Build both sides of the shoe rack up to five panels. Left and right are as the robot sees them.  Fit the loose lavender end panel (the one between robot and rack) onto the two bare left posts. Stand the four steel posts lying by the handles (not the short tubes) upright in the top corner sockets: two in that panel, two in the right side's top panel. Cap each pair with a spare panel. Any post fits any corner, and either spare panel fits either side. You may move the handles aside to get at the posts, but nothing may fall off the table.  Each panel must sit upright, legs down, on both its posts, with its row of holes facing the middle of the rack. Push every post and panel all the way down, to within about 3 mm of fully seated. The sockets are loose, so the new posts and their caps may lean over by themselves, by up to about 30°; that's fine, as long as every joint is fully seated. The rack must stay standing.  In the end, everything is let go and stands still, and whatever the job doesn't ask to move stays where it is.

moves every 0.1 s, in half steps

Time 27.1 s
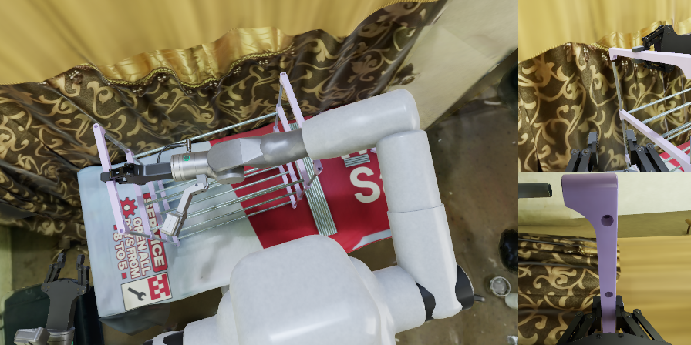C576 R419677289401500487500400500013e558643306 L402691251508493599599508493030e465687141

R500516500
R500516500
R500516500
R501516498e505526505
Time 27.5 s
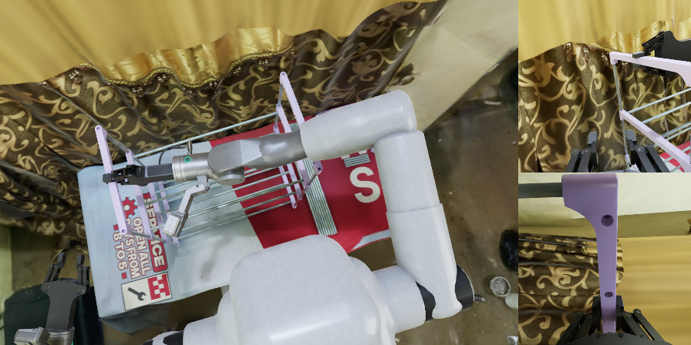C576 R419681288401500486500400500013e557645307 L402691251508493599599508493030e465687141

R500516500e507528506
R499514502
R499508502
R500508500
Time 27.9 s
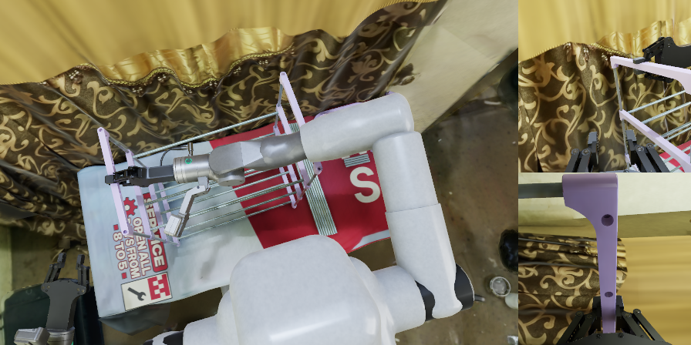C576 R419683288401500487500400500013e558649307 L402691251508493599599508493030e465687141

R500510500
R500510500
R500506500e506516502
R500506500e506514502
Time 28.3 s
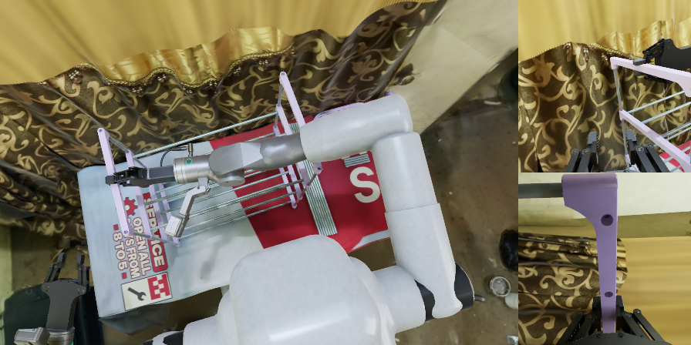C576 R419684288401500487500400500013e558650307 L402691251508493599599508493030e465687141

R502504501
R502506501
R502506501
R500504500
R500504500
R502504501
R502504501
R500504500501500498519
R500504500501500498519
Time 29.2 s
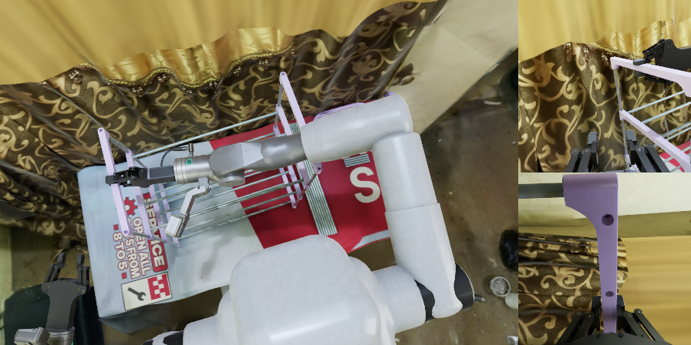C576 R419684288401501487499400500021e558651307 L402691251508493599599508493030e465687141

R500502500500500500516
R498494499
R498496499
R500496500
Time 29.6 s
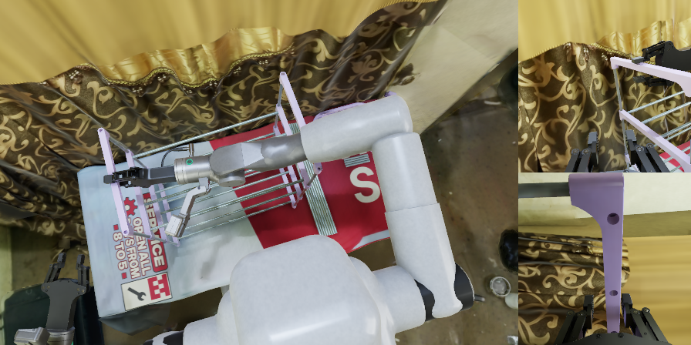C576 R419685289401500487500400500031e559651308 L402691251508493599599508493030e465687141

hold
R516496502
R534498506
R554490515501500496500
R565482521502502492500
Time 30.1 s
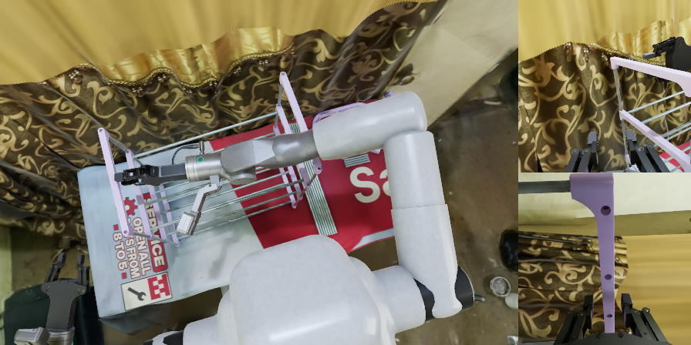C576 R427683290401502487498400500031e566647308 L402691251508493599599508493030e465687141

R569460549509508477500
R568446569512512464500
R558422589518514457500
R548418595520514452500
